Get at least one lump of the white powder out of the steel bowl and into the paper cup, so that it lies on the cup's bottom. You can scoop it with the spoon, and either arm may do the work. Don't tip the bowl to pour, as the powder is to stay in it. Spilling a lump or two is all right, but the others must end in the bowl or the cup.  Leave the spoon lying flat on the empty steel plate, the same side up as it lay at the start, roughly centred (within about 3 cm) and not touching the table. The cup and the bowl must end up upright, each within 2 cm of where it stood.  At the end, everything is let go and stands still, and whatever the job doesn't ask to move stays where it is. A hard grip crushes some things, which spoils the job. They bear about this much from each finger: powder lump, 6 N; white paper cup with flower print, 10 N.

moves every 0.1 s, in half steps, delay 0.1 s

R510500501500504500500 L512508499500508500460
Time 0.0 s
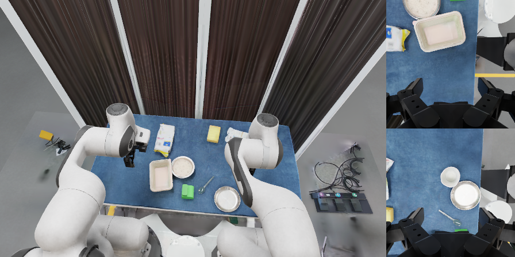C556 R563738361500600499490499400085e553651244 L439738370499600497490497401085e428651254

R520498500500506500500 L522514500500516500460
R546496500500516500500 L554536499500540500460
R570494499500524500500 L582556498500560500460
R602492494500534500500 L618584495500584500467
R623492488498542498500 L640602495498600500476
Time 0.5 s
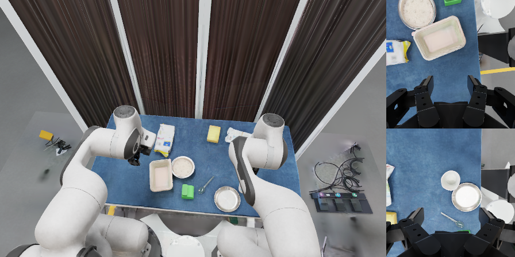C556 R569737361499600500484499401085e552651244 L446741370498600499471499404049e426650256

R643492479498550498500 L654612494496610498486
R654492469496554498500 L658616495494614499500
R662492453496558498500 L658616497494616499500
R667490440494560499500 L657618499494616501500
R665490422494562499500 L659618501494616501500
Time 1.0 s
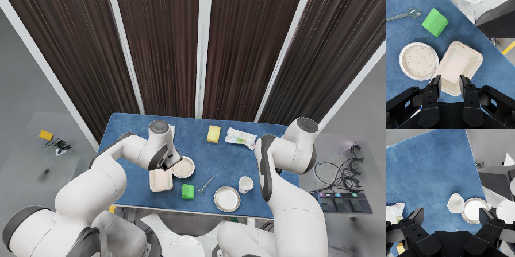C556 R595735355499600501454501411085e549651246 L474759369498600502416500446029e425646272

R662490410494562501500 L661616503494616501500
R651490397494562501500 L663616507494616501500
R642490388492560501500 L664618509492616503500
R624490386492556501500 L656624511492610503500
R608490387492552501500 L648626512494604503500
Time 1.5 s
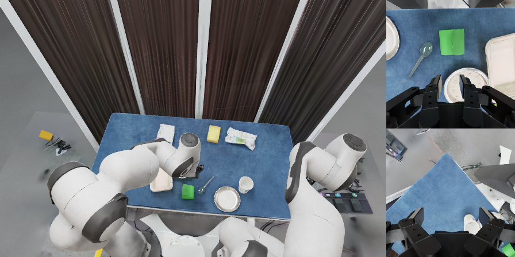C556 R625732338500600502424501435085e545650248 L503777367501600502401500517029e439644296

R587492397492546503500 L622626515496584502500
R571494405492540503500 L600622515496568502500
R551498427492530503500 L574612513496550502500
R537500444492522501500 L557600513496538502500
R521502468492514501500 L541578510498526502500
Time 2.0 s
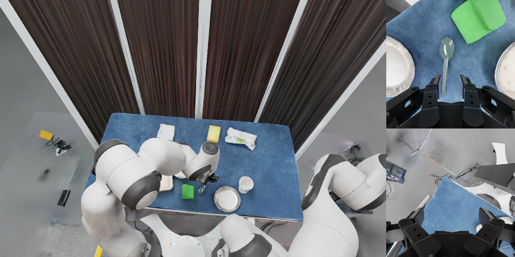C556 R639730321500600502410501456085e543650250 L523795367501600501420500560029e457652315

R510502481492510501500 L531560509498518502500
R507504489492506503500 L521540508500512500500
R505504489494504503500 L513524507500508500500
R505504489494504503500 L509516505
R505502489494504503500 L504512504
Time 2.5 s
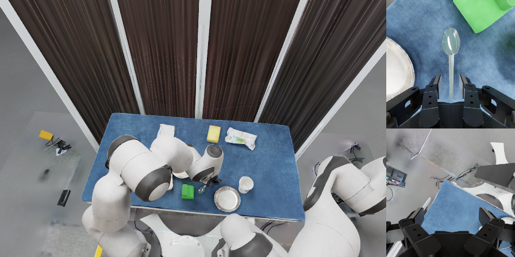C556 R641730318500600502409500459085e543650250 L527803368500600500425500566029e463657322

R505502491494502501500 L504512504
R504502496 L502512502
L502512502
L502510502
L502508502
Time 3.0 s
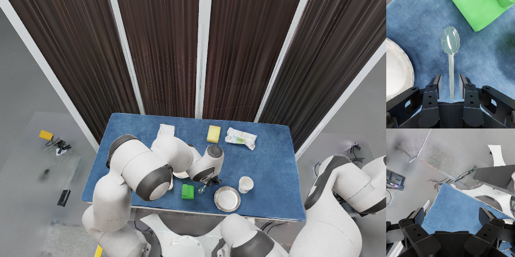C556 R642731317499600499408499460085e544649251 L527804368500600500426500567029e463657322

L502504502
hold
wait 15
L498502502500498500500
L499508506500496500500
L499514506
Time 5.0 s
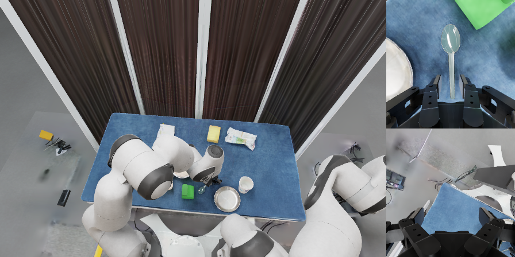C556 R642730317499600499408499460085e544649251 L527805369500600500426500567029e464658323

L501520506
L502522502
L504524500
L504522500
L506518499
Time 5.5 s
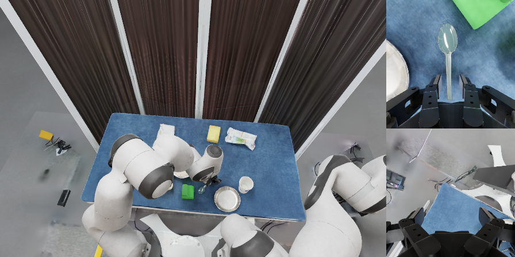C556 R642730317499600499408499460085e544649251 L527806370500600500426500567029e464658324

L506514499
L506512501
L506512501
L506512501
L506510501
L506508501
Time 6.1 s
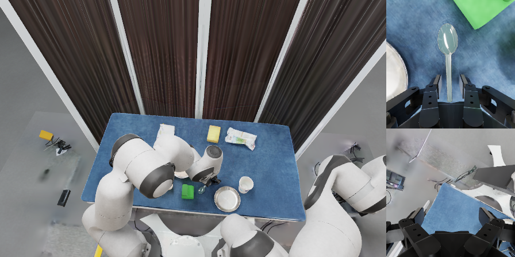C556 R641731317499600499408499460085e544649251 L527807369500600500425500567029e465659324

L506504501
L504502502
hold
hold
hold
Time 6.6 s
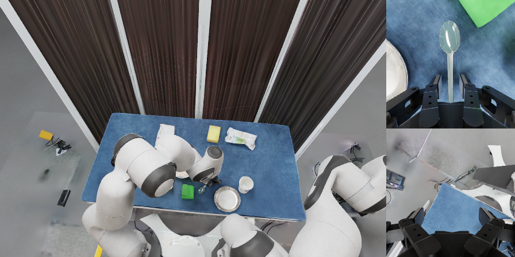C556 R641731317499600499408499460085e544649251 L528808370500600500425500566029e466660325

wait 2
L498498498500498502470
L498498498500498502470
L498498498500500500474
L500498498500500500483
L498498500500500500492
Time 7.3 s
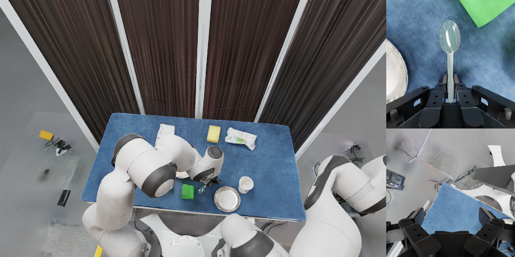C556 R641731317499600499408499460085e544649251 L528808370500600500424500566008e466660325

L498498500500500500493
L498498500500500500493
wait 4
L498490500
L498482502
L499460506
L497438512
L475402532506484495493
L453372551511470489493
L412372573523446484493
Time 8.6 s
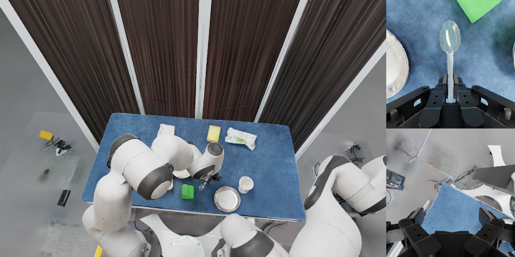C556 R641731317499600499408499460085e544649251 L528801374502600503422499563007e462657322

L375384582532430481493
L363414577539424482493
L390448545531442485493
L406466531529448487493
L433478516523458488493
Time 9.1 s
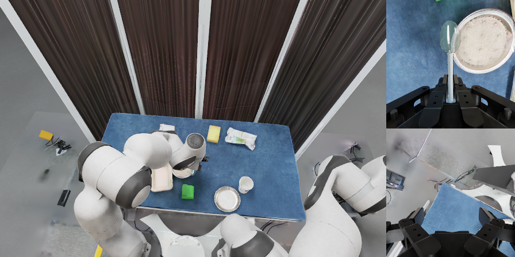C556 R641731317499600499408499460085e544649251 L508783391505597525404497528007e449648312

L436482520525454492493
L442484520523458492493
L432482526528452493493
L440482524524458494493
L430498527528452497493
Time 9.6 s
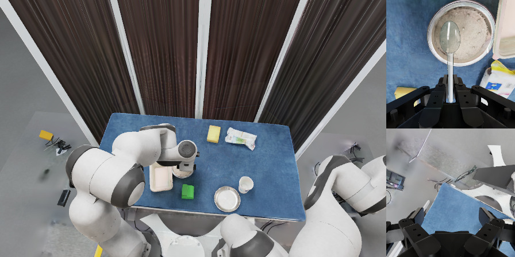C556 R641731317499600499408499460085e544649251 L496781397499591542400498501007e444647311

L424512529530446501493
L436520526528452503493
L456526522522462504493
L479522516512478501493
L495518513506488501493
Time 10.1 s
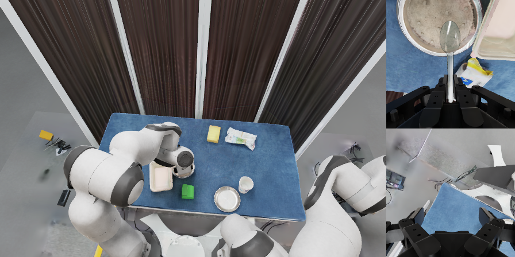C556 R641731317499600499408499460085e544649251 L483783401485583554404500473007e444647311

L505512510
L507508507
L507506505
L506506503
L506506503
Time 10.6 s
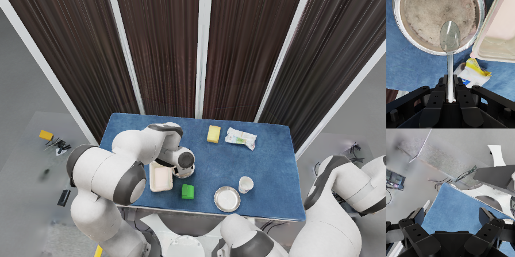C556 R641731317499600499408499460085e544649251 L482784402483582555405500470007e445648312

L504506502
L502504502
hold
hold
hold
